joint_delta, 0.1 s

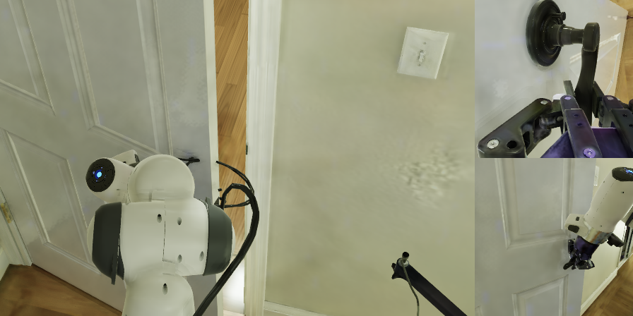R joints -4 27 21 -120 -74 155 7, 621 164 95, 46 -17 -87, -83 27 -48, 21. Camera -355 -215 1538, 62 12 -77, 19 -98 0

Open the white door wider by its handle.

R449601502638545545301479
